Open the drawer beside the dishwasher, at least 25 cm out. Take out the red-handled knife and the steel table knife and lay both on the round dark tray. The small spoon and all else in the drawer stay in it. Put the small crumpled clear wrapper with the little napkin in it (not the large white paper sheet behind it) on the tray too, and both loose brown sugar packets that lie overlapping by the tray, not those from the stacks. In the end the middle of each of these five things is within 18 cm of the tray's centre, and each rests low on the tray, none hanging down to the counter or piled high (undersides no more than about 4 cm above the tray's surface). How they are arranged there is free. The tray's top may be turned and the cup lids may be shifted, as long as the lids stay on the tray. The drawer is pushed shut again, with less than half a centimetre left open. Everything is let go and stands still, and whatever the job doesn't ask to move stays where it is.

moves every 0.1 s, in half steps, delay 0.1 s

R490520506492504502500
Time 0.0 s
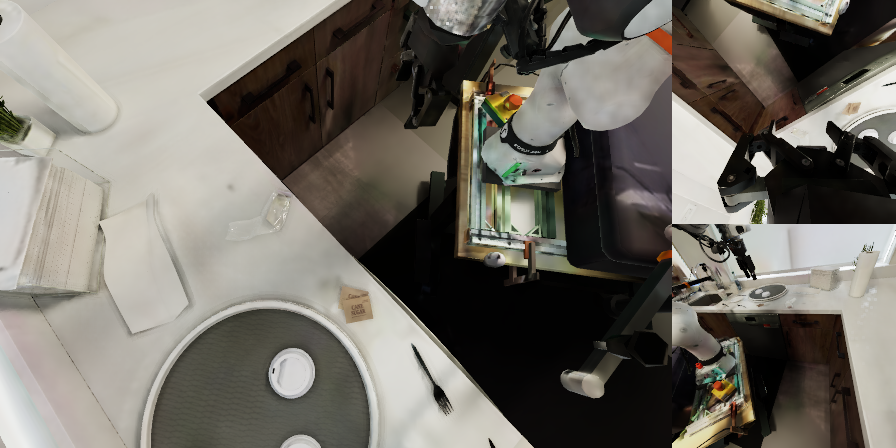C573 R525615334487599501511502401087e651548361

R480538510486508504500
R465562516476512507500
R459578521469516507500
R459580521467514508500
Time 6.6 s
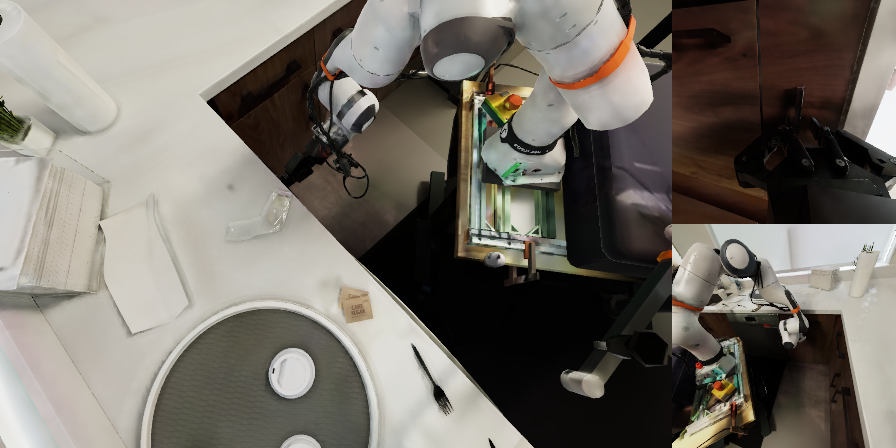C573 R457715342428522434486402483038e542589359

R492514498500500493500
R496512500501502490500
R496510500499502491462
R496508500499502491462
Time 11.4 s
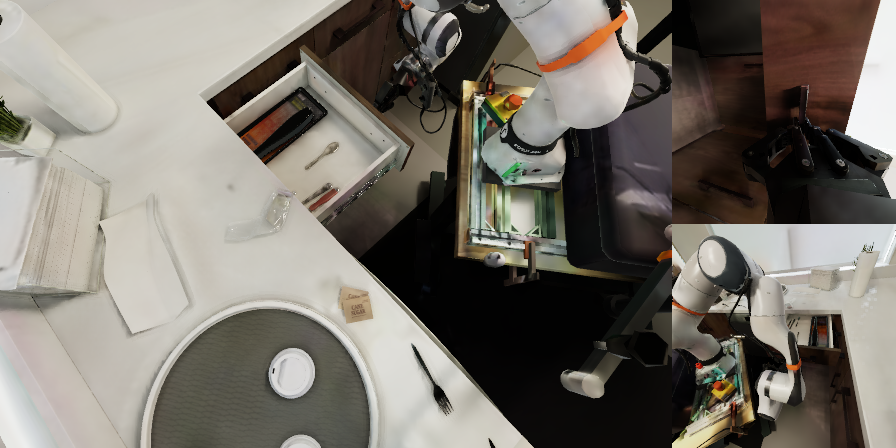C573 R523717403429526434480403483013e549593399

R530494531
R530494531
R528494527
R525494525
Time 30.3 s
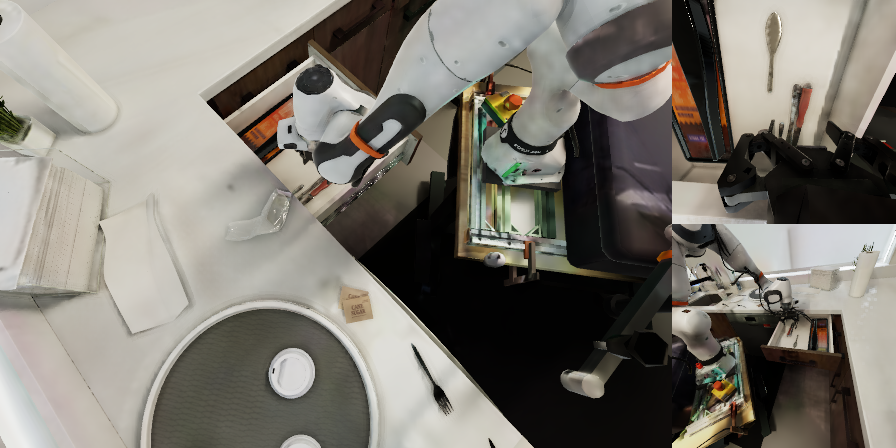C573 R485711349497600497572501431087e567564335

R493574497498508501500
R491556496
R490544495
R490538495
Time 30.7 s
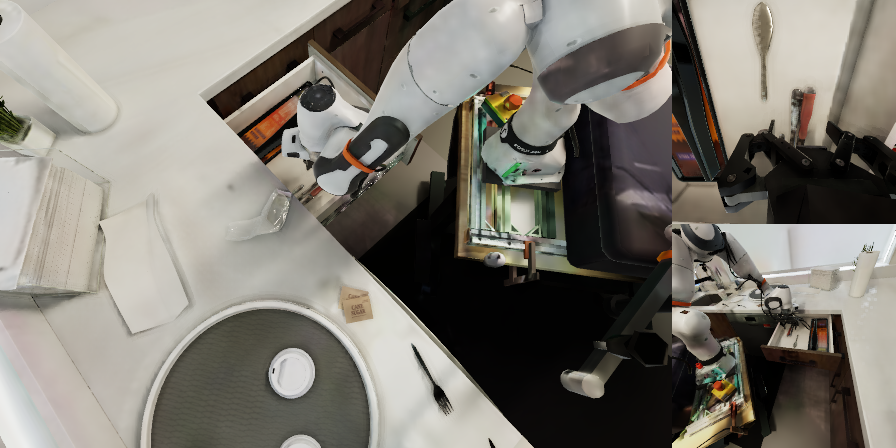C573 R485719349497600498569501428087e563569333

R491534494
R492528495
R493526497
R493526497
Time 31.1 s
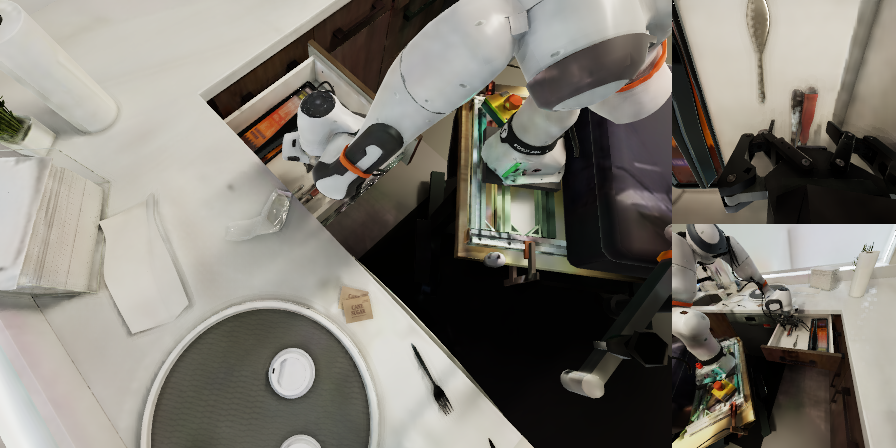C573 R485723349497600499569501427087e561571333

R493522497
R493524497
R493526497
R493524497
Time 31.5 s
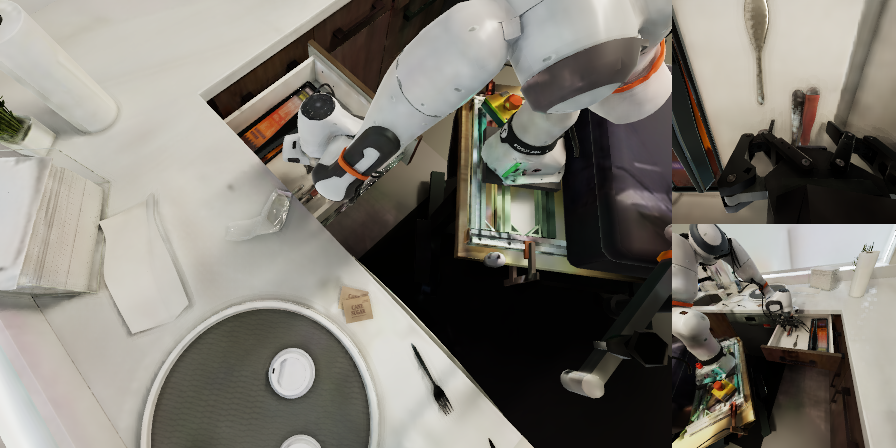C573 R485725348497600498569501427087e560572332

R495520499
R495516499
R493512497
R495510496
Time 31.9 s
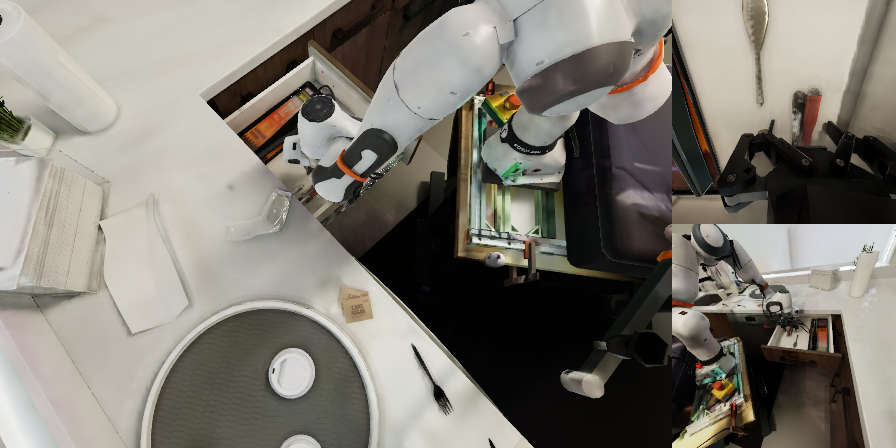C573 R485726349497600499569501427087e559573333

R495510496
R496510498
R497506499
R498504501
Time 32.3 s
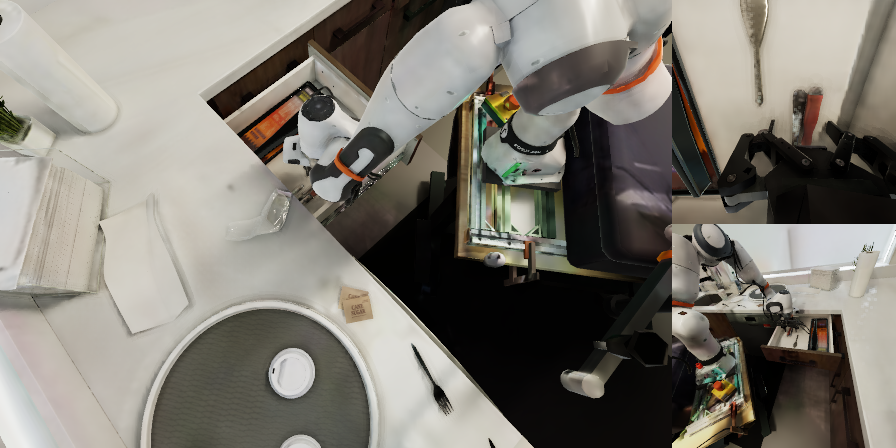C573 R484727348496600497569500428087e558574333

hold
hold
hold
hold
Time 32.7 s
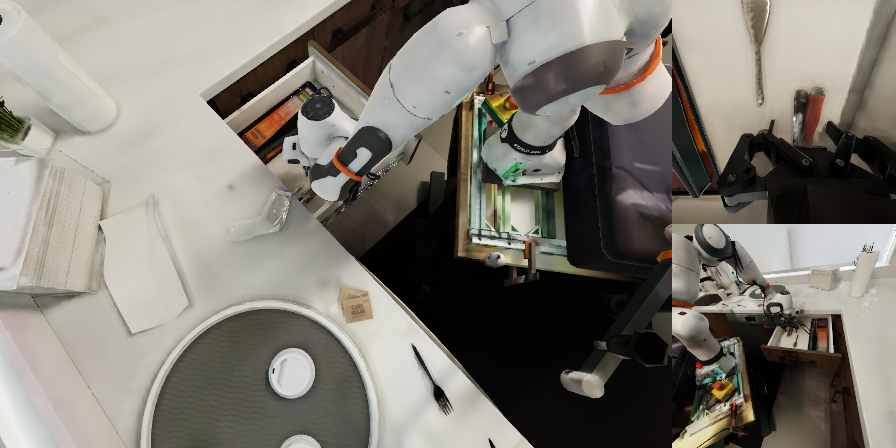C573 R484727348496600496570500428087e558574333

R502498499
hold
R500490500
R500482500
R500482500
R501484502
R503484501
R504484502
R504484502
R504484502
R505486501
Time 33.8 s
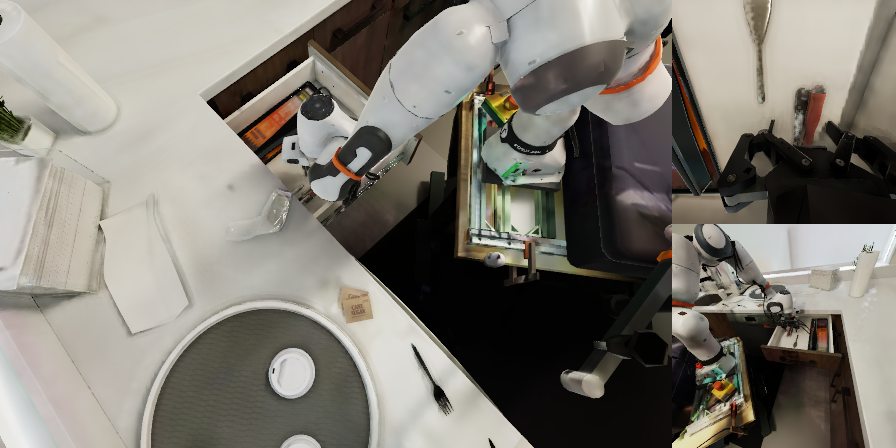C573 R483727348495600496570501428087e558574333

R507488500
R512494500
R513498499
R512500497
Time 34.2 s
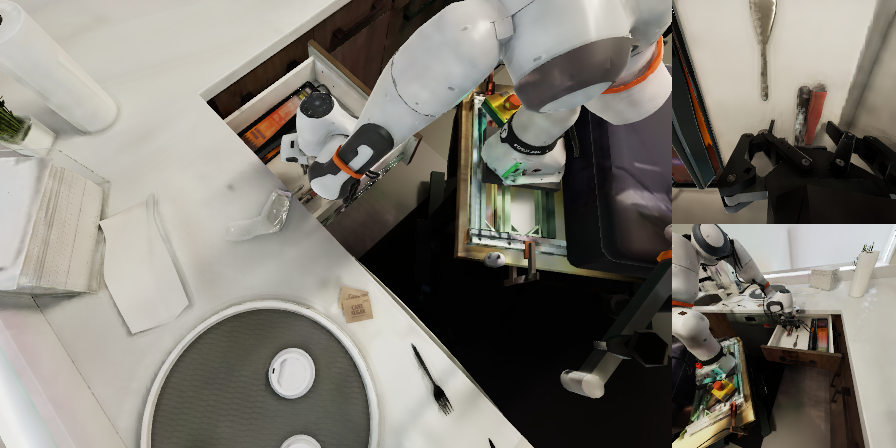C573 R483725349495600497570501429087e559573333

R508500498
hold
hold
hold
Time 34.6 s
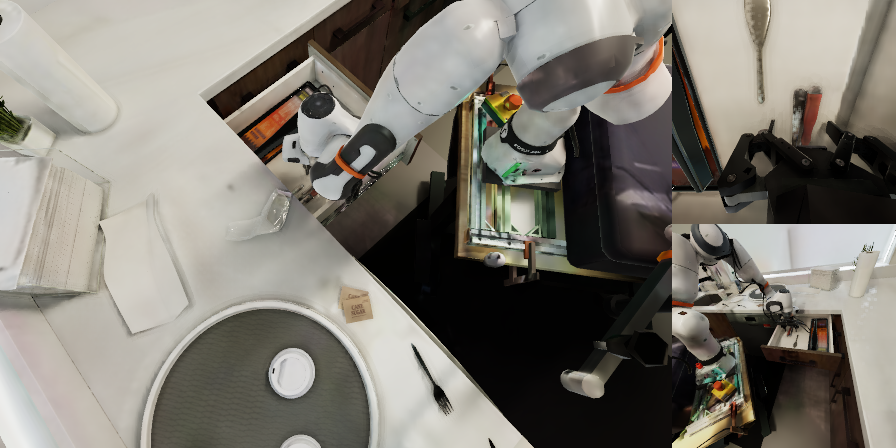C573 R484725348496600497570500428087e559573333

hold
hold
R498502501500500500460
R498502501500500500460
R498502501500500500460
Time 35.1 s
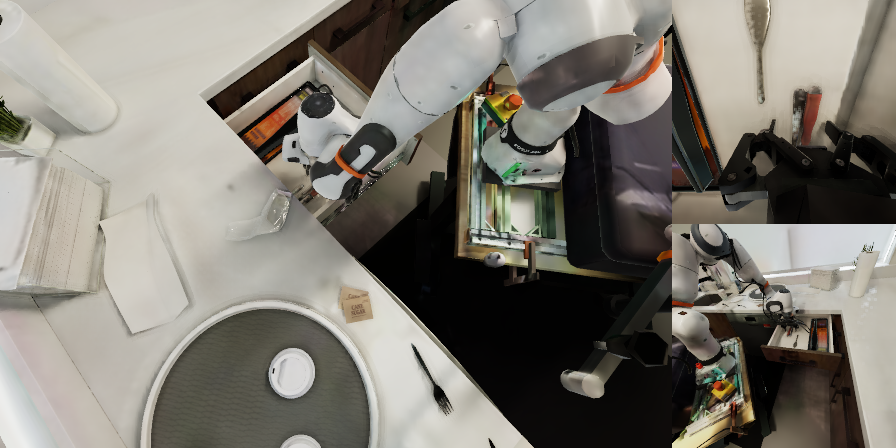C573 R484725348496600497569500428080e559572333

R498502501500500500460
R498502501500500500460
R498498501500500500460
R501500502502500499460
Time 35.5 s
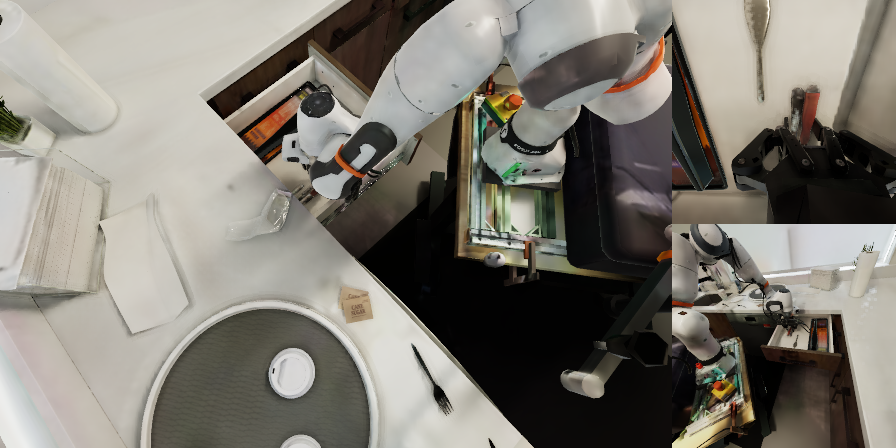C573 R484724348496600496570500428040e559572334

R502502503502500499460
R501502502502500499460
R501502502502500499460
hold
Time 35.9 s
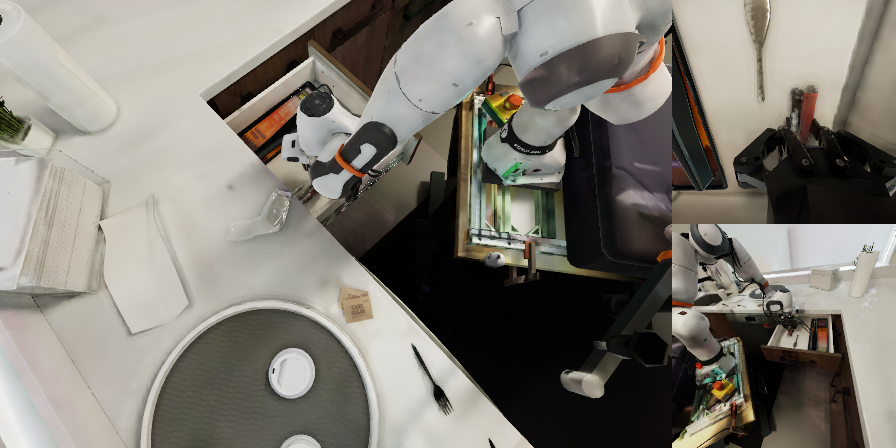C573 R484724348497600496569500428039e559572334

hold
hold
hold
hold
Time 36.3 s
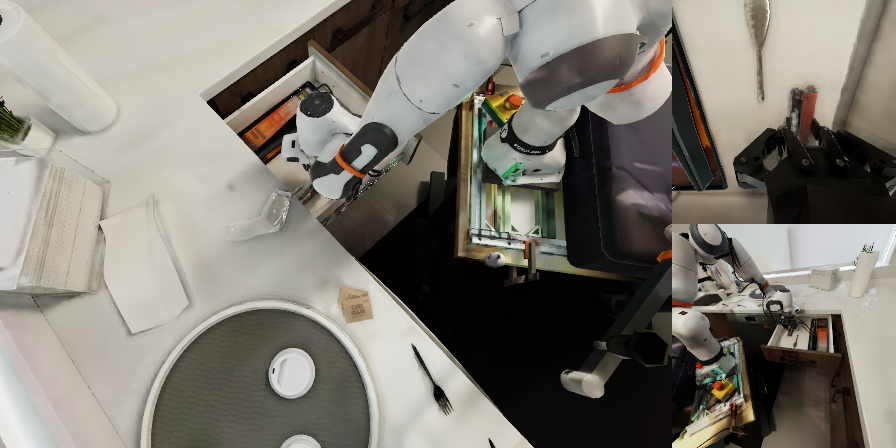C573 R485724348497600497569500428039e560572333

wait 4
R503480505
R508458509
R527446526
R546436537497502502490
R554438535494502501490
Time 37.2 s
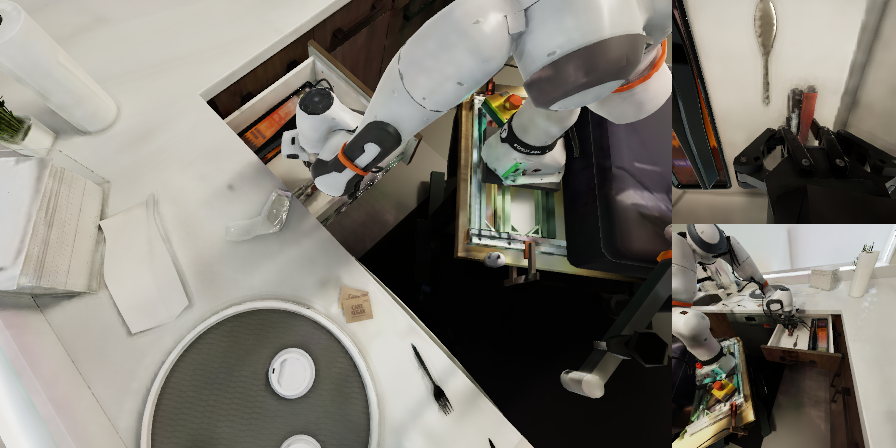C573 R486721352497600499569501428039e562569334

R562436540492502502490
R564434540493500504490
R568432545494500506490
R550442533495498508490
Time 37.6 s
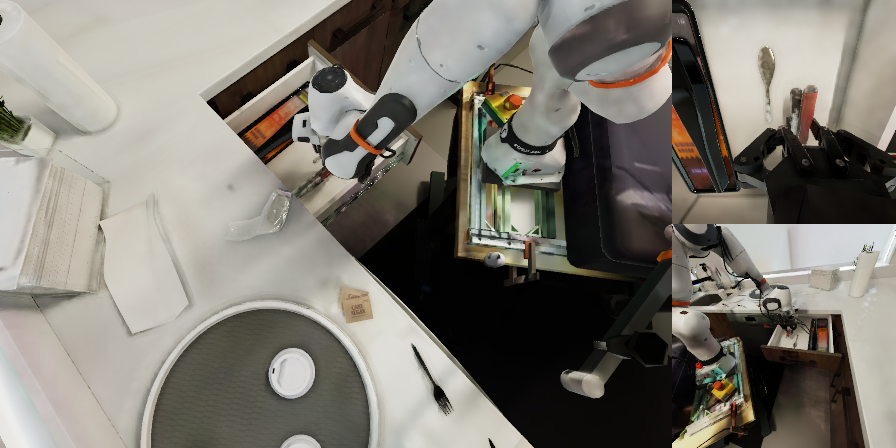C573 R495715360499600498567499425039e567562339

R542412523495498508490
R535380516495498508490
R527348502494500509490
R526330484489502509490
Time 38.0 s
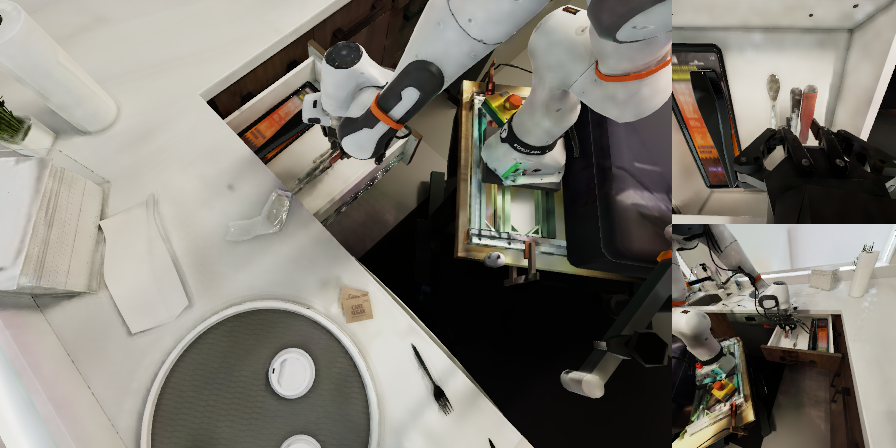C573 R499705366498600501567502426039e575555345

R527324467484504508490
R527324460481506507490
R516332438479508508490
R501338422482508509490
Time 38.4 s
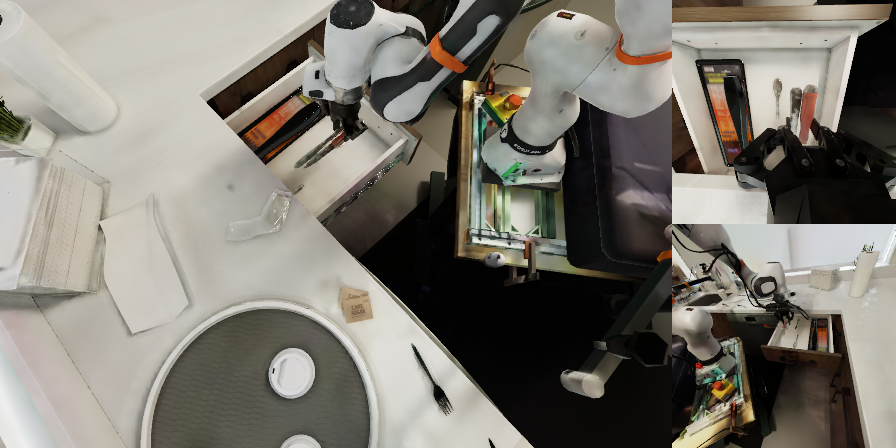C573 R501683366497600502566504425039e594544362

R486374408485506509490
R473408402490504506490
R465438404494504506490
R467462431
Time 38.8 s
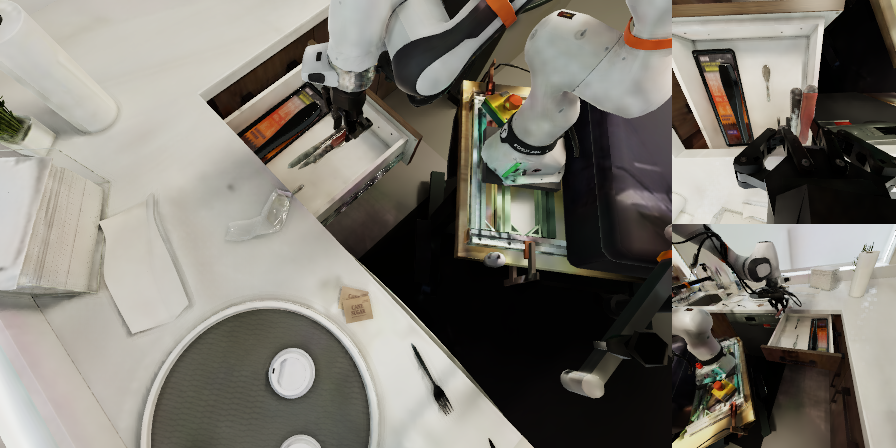C573 R501667353494600495564500423039e606542376

R464474426
R459482422
R452484410
R457486426
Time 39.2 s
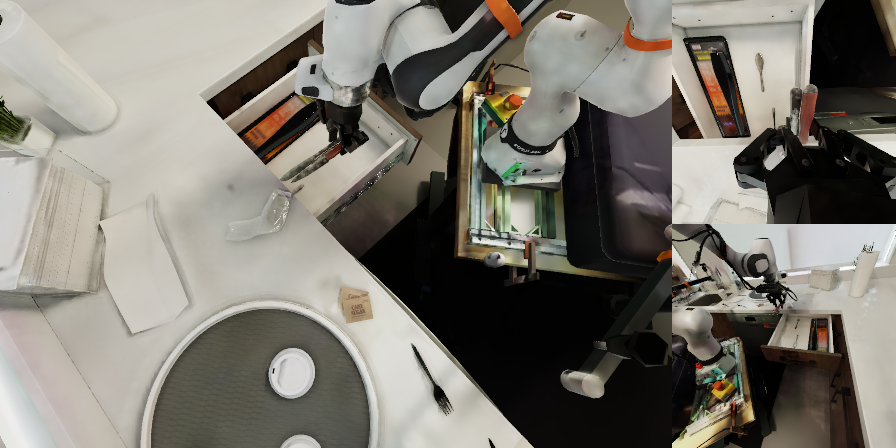C573 R498664343493600495563500422039e604542372

R455488422498504501490
R453490419
R448488407
R456488424
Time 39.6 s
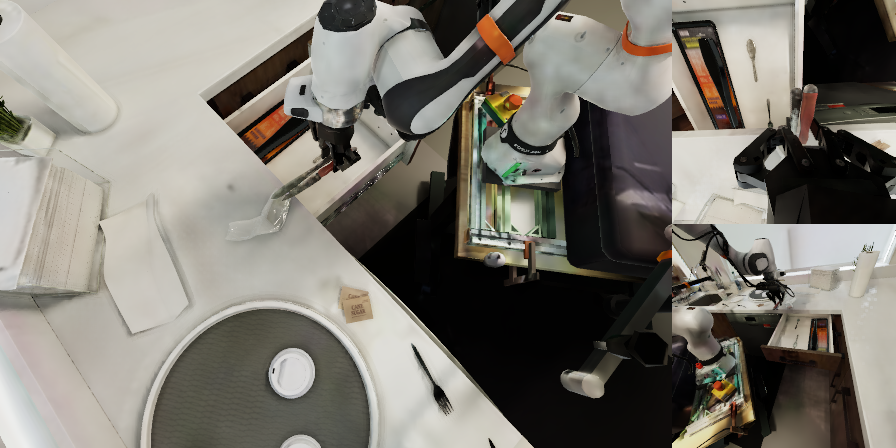C573 R494664333493600495562500422039e600543365

R453490419499502503490
R452490414
R451488404497504502490
R458488420
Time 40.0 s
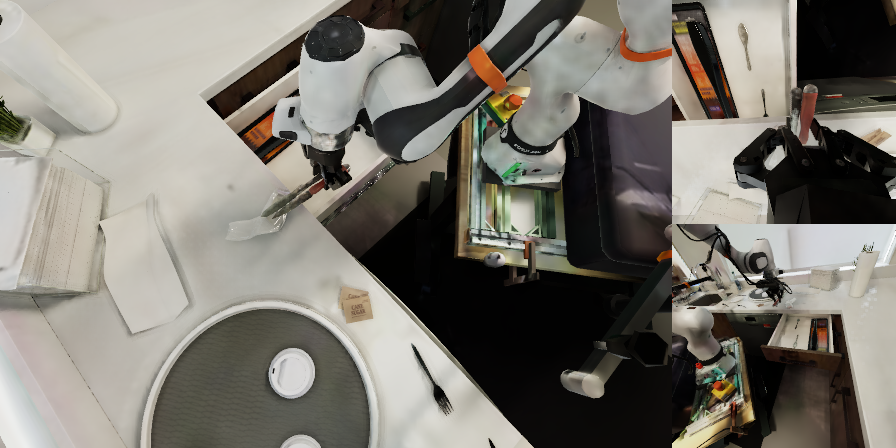C573 R489664320492600495561501421039e595544356

R456490417
R454490413
R451490401496504500490
R459490417
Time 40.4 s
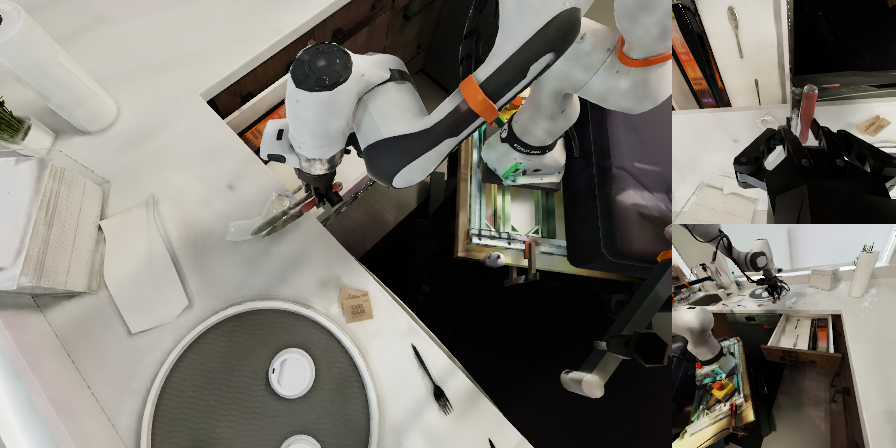C573 R485664312492600495560501420039e592546349

R457492414
R456492409
R452492398497502502490
R460492415
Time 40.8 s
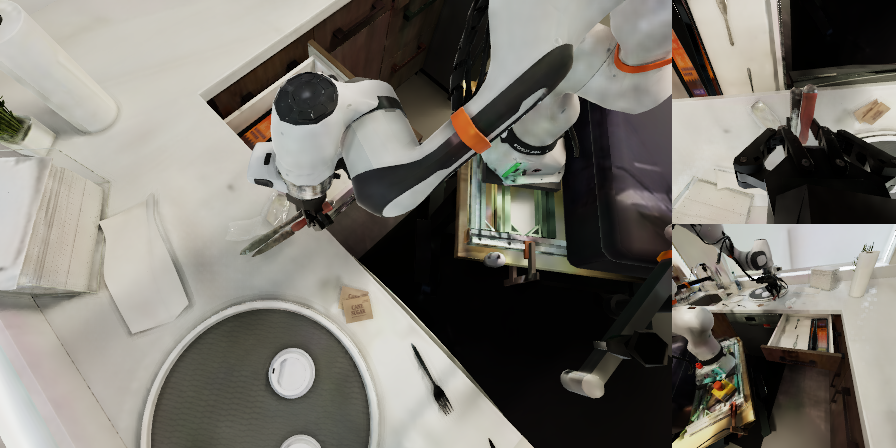C573 R480663299491599495559501420039e588549341

R457494411
R457494407496502500490
R453492395495504499490
R460494415495504499490
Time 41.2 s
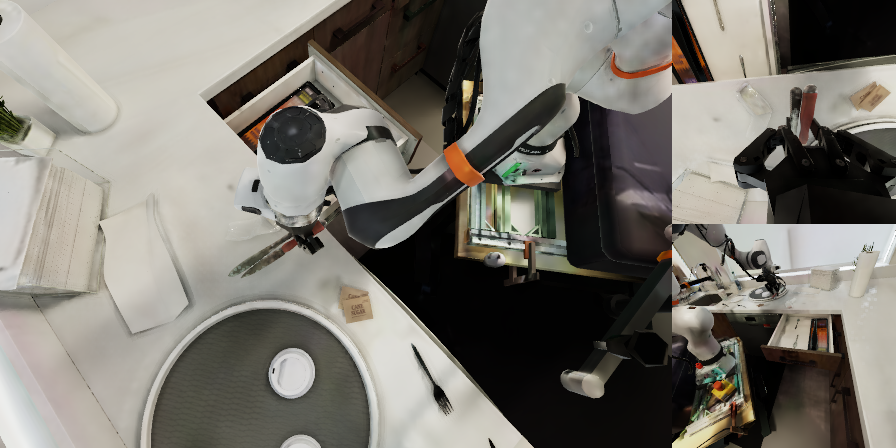C573 R476663289490599496559502419039e585553335

R457496411495502499490
R455496408
R453494395493502500490
R458494413493502500490
